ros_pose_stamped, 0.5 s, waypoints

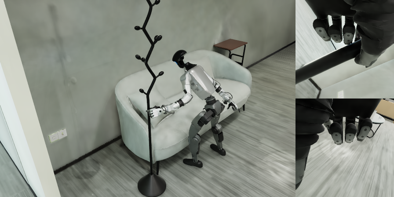R -364 -214 574, 17 -2 -99, 99 3 17, 91, tips -27 -51 133, -35 -166 122, -3 -86 83, 11 -90 81, 23 -97 75. L 144 528 844, 100 -4 -1, 4 100 -2, 14, tips 6 88 130, 6 117 135, 9 90 84, 21 93 81, 32 98 73. Camera -759 1975 1915, 46 -74 -49, -86 -51 -3
right_pose: {position: {x: -0.3645, y: -0.2136, z: 0.5735}, orientation: {x: 0.693, y: 0.716, z: 0.051, w: 0.069}}
right_gripper: {position: 0.0910}
right_thumb: {thumb_x: -0.0266, thumb_y: -0.0508, thumb_z: 0.1327}
right_index: {index_x: -0.0346, index_y: -0.1657, index_z: 0.1220}
right_middle: {middle_x: -0.0027, middle_y: -0.0858, middle_z: 0.0833}
right_ring: {ring_x: 0.0105, ring_y: -0.0902, ring_z: 0.0811}
right_little: {little_x: 0.0230, little_y: -0.0973, little_z: 0.0752}
left_pose: {position: {x: 0.1443, y: 0.5276, z: 0.8435}, orientation: {x: 0.008, y: 0.711, z: -0.020, w: 0.703}}
left_gripper: {position: 0.0137}
left_thumb: {thumb_x: 0.0065, thumb_y: 0.0882, thumb_z: 0.1305}
left_index: {index_x: 0.0061, index_y: 0.1166, index_z: 0.1349}
left_middle: {middle_x: 0.0085, middle_y: 0.0903, middle_z: 0.0841}
left_ring: {ring_x: 0.0213, ring_y: 0.0927, ring_z: 0.0806}
left_little: {little_x: 0.0316, little_y: 0.0981, little_z: 0.0727}

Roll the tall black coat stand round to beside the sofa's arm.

right_pose: {position: {x: -0.3646, y: -0.2136, z: 0.5736}, orientation: {x: 0.693, y: 0.716, z: 0.051, w: 0.069}}
left_pose: {position: {x: 0.1507, y: 0.5402, z: 0.8412}, orientation: {x: 0.018, y: 0.707, z: -0.027, w: 0.706}}
left_gripper: {position: 0.0000}
left_thumb: {thumb_x: 0.0064, thumb_y: 0.0878, thumb_z: 0.1307}
left_index: {index_x: 0.0062, index_y: 0.1160, index_z: 0.1346}
left_middle: {middle_x: 0.0086, middle_y: 0.0902, middle_z: 0.0842}
